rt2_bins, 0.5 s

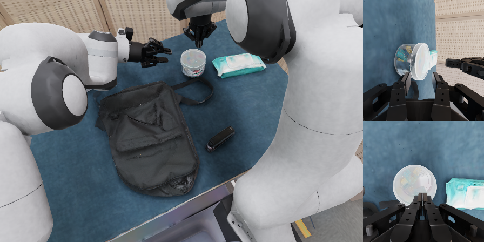R 613 -325 147, 0 0 -100, -13 -99 0, 1. L 630 -190 115, -11 -91 -41, -5 -40 91, 36. Camera -12 -5 805, 44 -17 -88, -38 -93 -1

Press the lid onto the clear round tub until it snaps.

0 128 128 162 128 127 128 131 131 142 164 128 128 128 93
